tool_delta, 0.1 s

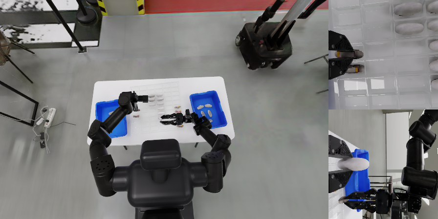R -23 1164 376, -100 0 -6, -6 1 100, 22. L -232 1252 500, 5 100 -1, 2 -1 -100, 13. Camera 1328, 0 93 37, 100 0 0

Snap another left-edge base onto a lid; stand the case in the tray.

R500500500500500500478 L513511460502517499487
